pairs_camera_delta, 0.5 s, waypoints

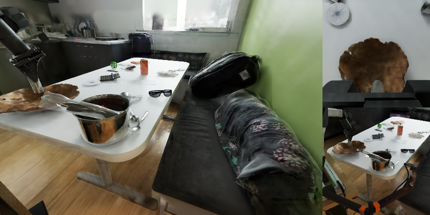R -524 -119 537, 24 65 72, 72 38 -58, 29. Camera 315, 4 -87 -50

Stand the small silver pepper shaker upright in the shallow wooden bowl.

position x=-10 y=+19 z=+23 rotation rx=-1.0 ry=+1.4 rz=-0.8 grip=-11
